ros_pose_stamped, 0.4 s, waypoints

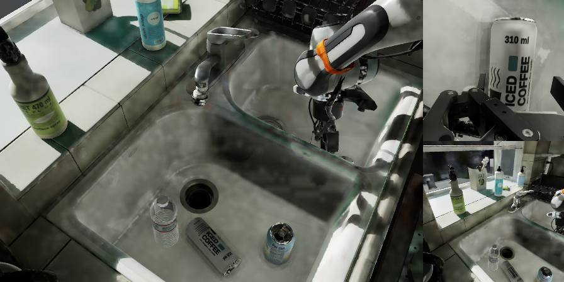R 338 -161 -130, -35 30 -89, -40 81 43, 77. Camera 305 477 668, 33 -50 -80, -84 -55 0
pose: {position: {x: 0.3384, y: -0.1611, z: -0.1305}, orientation: {x: 0.242, y: -0.941, z: -0.192, w: 0.136}}
gripper: {position: 0.0765}

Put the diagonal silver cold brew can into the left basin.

pose: {position: {x: 0.3256, y: -0.1529, z: -0.1679}, orientation: {x: 0.247, y: -0.943, z: -0.183, w: 0.129}}
gripper: {position: 0.0773}
